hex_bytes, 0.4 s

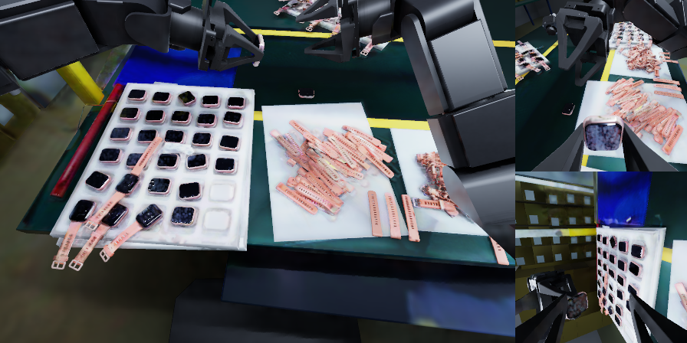R 93 242 441, -90 39 19, 40 92 -1, 62. L -5 231 381, 92 37 14, 14 5 -99, 36. Base. Camera 464, 0 86 51, 100 0 0

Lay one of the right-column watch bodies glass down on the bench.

76C56680CBAC77889F5FBA4A679816885B93795C02800800800
